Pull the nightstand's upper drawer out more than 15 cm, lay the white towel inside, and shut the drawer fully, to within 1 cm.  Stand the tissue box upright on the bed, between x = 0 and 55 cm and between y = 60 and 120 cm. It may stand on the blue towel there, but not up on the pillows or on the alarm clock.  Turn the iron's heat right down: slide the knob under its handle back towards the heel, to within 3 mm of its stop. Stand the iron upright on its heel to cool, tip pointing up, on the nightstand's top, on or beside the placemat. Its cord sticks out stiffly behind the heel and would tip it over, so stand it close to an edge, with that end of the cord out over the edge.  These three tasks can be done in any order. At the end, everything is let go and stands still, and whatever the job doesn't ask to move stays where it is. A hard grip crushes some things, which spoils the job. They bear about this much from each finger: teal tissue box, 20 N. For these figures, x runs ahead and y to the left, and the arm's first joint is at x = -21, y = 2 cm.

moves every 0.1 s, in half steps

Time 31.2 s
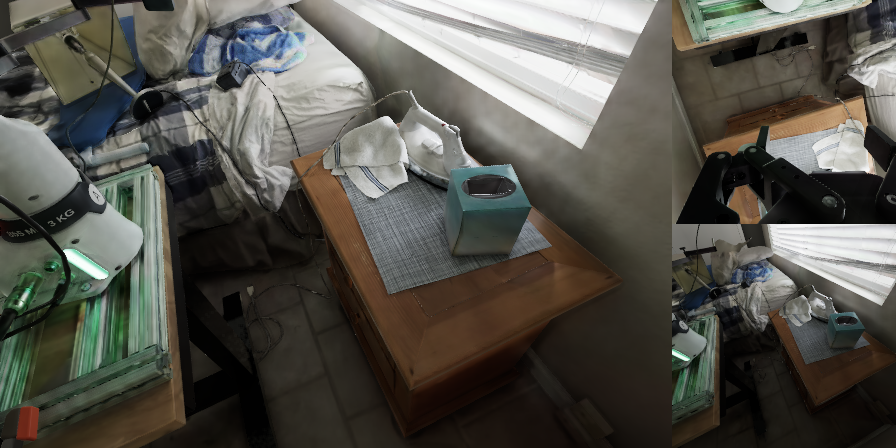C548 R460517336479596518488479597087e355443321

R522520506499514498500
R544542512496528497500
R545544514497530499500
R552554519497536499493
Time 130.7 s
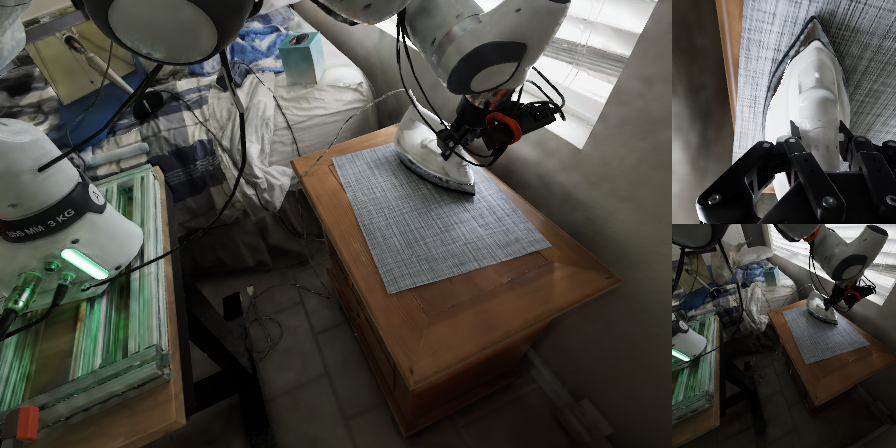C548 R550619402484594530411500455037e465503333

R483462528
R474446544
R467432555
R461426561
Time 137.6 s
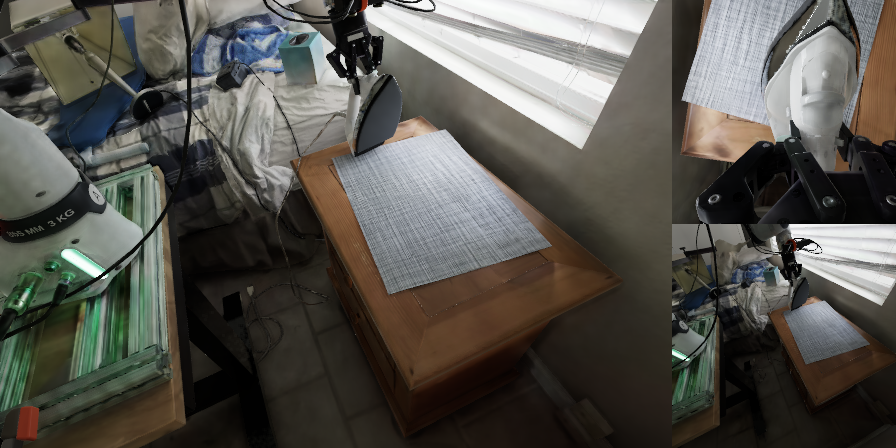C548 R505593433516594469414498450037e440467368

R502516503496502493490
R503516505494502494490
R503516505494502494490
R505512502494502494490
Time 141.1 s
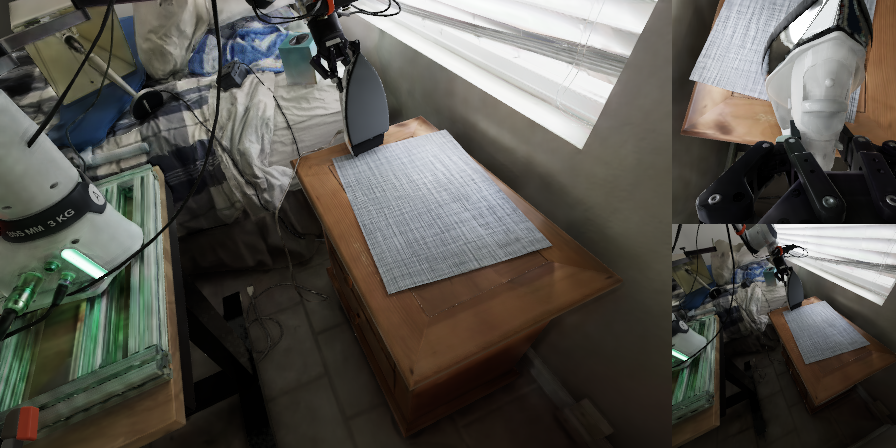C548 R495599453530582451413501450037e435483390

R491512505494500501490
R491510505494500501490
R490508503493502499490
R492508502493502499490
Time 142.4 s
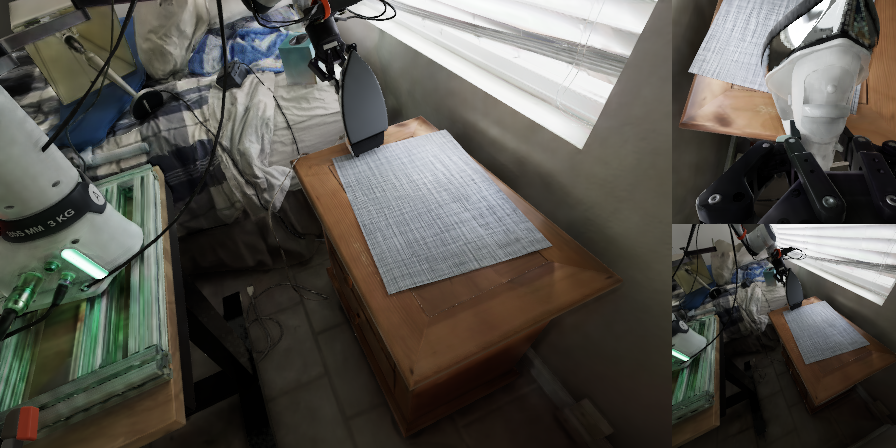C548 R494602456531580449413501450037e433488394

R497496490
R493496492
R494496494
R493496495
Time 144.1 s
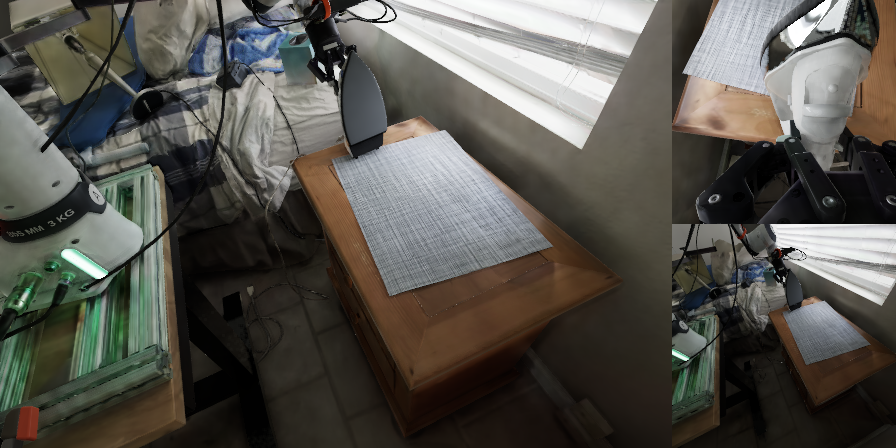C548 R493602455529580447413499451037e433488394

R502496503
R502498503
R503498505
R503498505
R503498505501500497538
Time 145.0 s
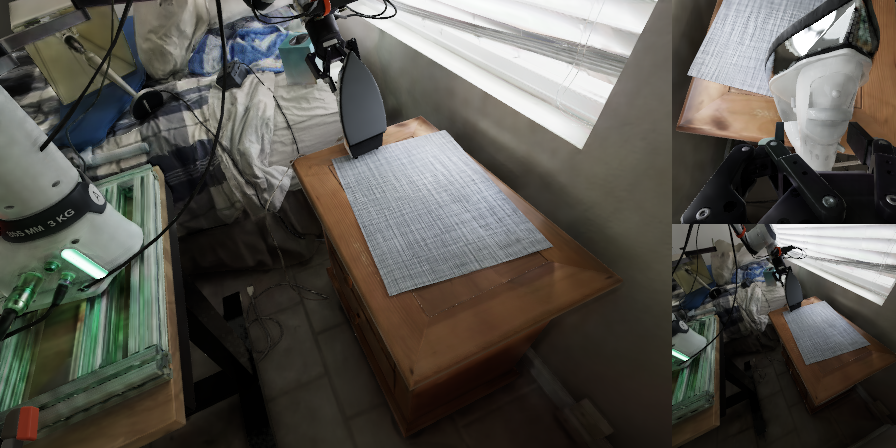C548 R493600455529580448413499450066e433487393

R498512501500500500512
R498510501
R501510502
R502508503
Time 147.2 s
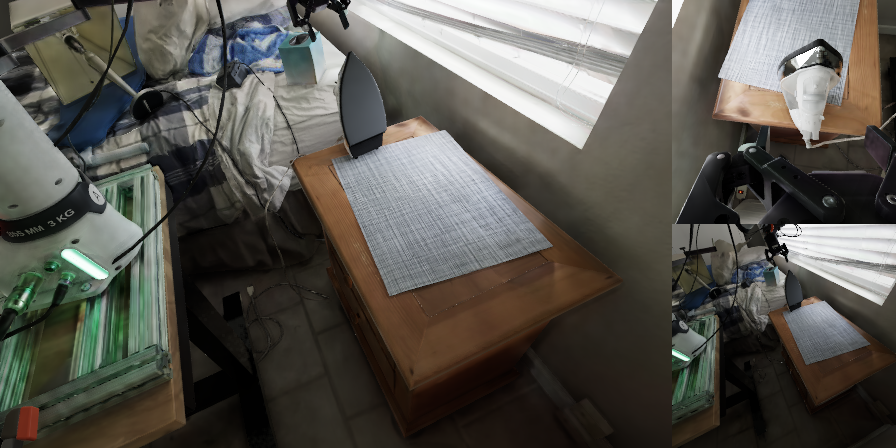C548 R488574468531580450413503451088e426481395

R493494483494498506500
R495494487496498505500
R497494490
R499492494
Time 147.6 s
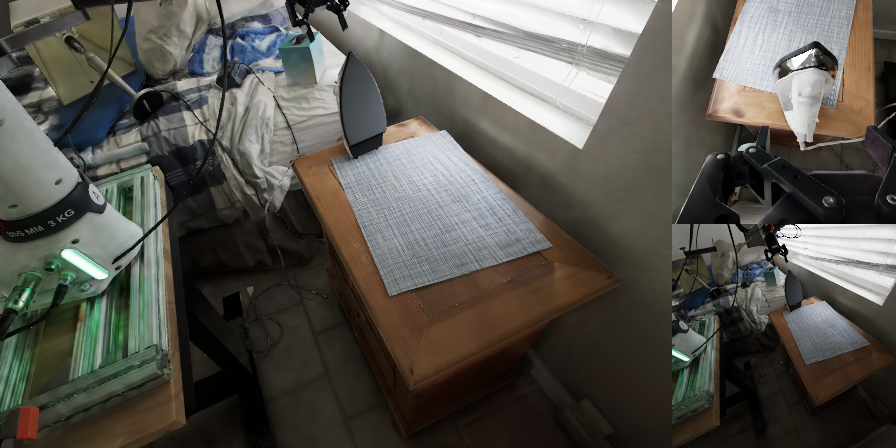C548 R487574466530580448413500450088e426481395

R500492496
R502494495
R502494495
R501498497
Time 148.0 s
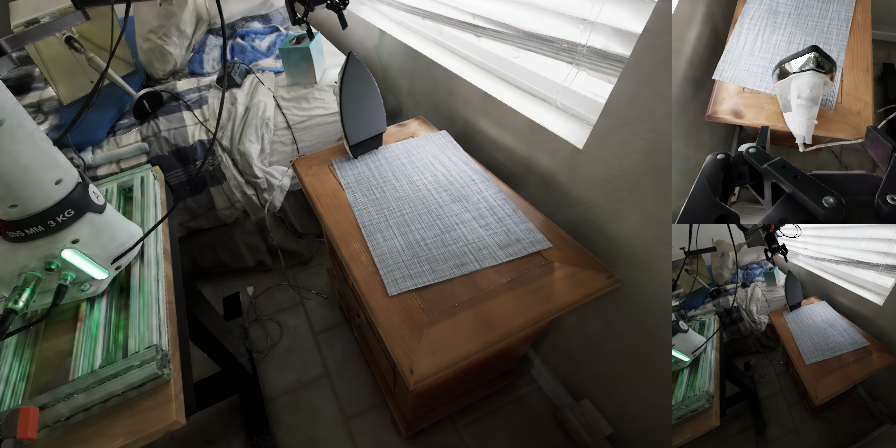C548 R487573466530580448413500450088e426481395

hold
hold
hold
hold
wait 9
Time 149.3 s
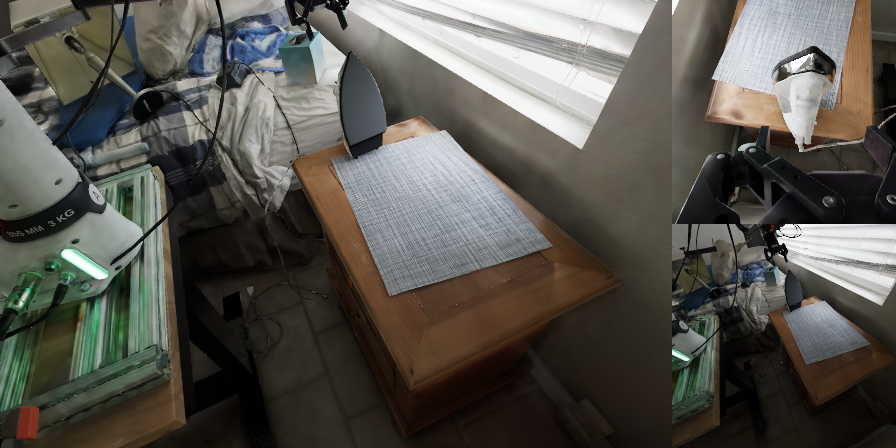C548 R487573465530580448413500450088e426480395

hold
hold
hold
hold
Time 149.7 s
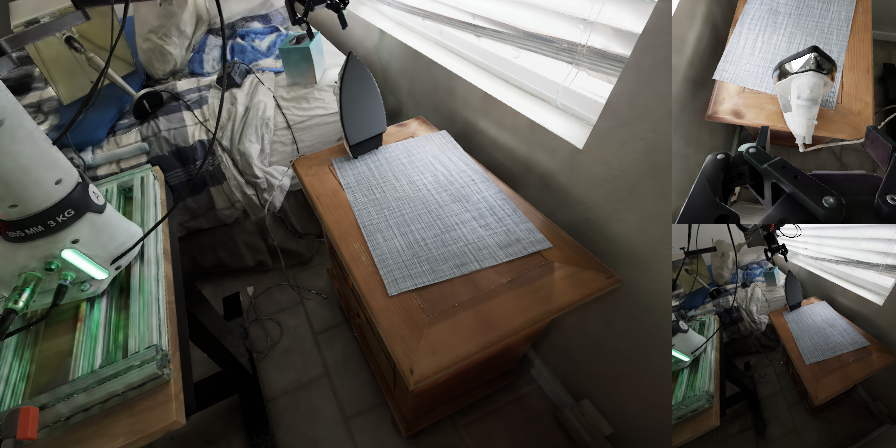C548 R487573466530580448413500450088e426480395

done
